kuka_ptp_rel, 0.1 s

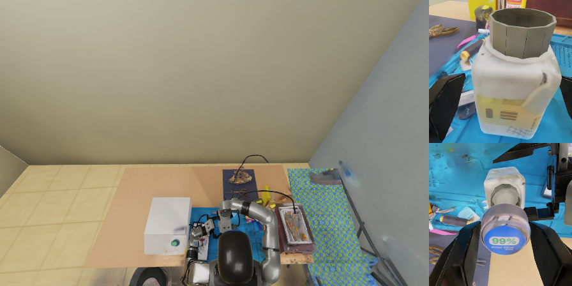R joints -116 -29 93 12 14 -27 75, 247 26 151, -1 -1 -100, -10 100 -1, 42. L joints -9 19 0 1 -7 0 -64, 244 34 50, 33 -93 -17, -94 -33 1, 82. Camera -54 64 1114, 66 2 -75, 1 -100 -1

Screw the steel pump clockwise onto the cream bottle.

R: GRIP(0.0)
L: PTP_REL {A1 0.14, A2 -0.04, A3 0.07, A4 -0.04, A5 0.03, A6 -0.08, A7 0.10}
L: GRIP(78.2)
